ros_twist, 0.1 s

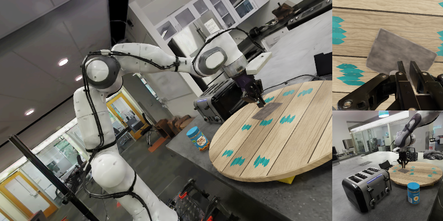R 612 -119 102, -1 0 -100, -99 -17 1, 15. Camera 112 -680 432, 27 95 -15, 72 -30 -62

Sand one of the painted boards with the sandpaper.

twist: {linear: {x: 0.019, y: 0.006, z: -0.002}, angular: {x: 0.00, y: 0.00, z: 0.00}}
gripper: {position: 0.014}
